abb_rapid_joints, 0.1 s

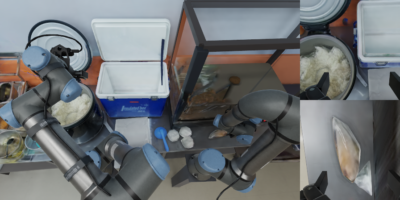R joints -122 -112 -145 -8 99 -123, 273 -579 122, 17 9 -98, 99 1 17, 88. L joints -45 -52 -110 -84 71 41, 368 371 619, 49 3 -87, 0 -100 -4, 88. Camera -164 24 1234, 54 -3 -84, -3 -100 2
T_ROB_R: MoveAbsJ [-121.7,-111.6,-144.8,-8.3,99.2,-122.9], vmax, fine, tool0;
T_ROB_R: g_MoveTo 87.6;
T_ROB_L: MoveAbsJ [-44.8,-52.5,-110.4,-84.0,71.4,41.1], vmax, fine, tool0;
T_ROB_L: g_MoveTo 87.6;

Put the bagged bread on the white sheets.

T_ROB_R: MoveAbsJ [-121.8,-115.9,-145.2,-4.2,100.5,-131.5], vmax, fine, tool0;
